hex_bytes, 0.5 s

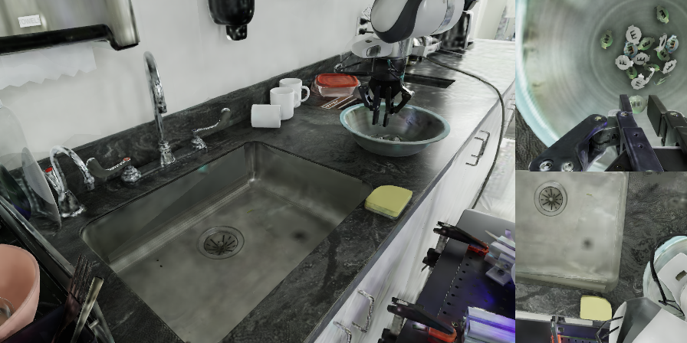R 308 345 808, 2 100 0, 79 -2 -62, 20. Camera 572, -2 52 86, 100 3 0

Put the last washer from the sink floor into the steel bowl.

82D8078E5800800800FFF
